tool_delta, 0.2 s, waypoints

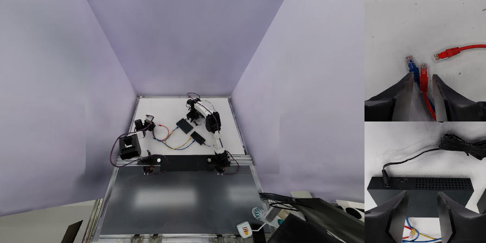R 76 899 558, 0 100 0, 68 0 -74, 36. L -298 901 503, 40 48 78, 89 1 -46, 27. Camera 954, -1 86 52, 100 1 0

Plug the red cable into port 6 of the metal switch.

R499501499500500500501 L494502501495499500501
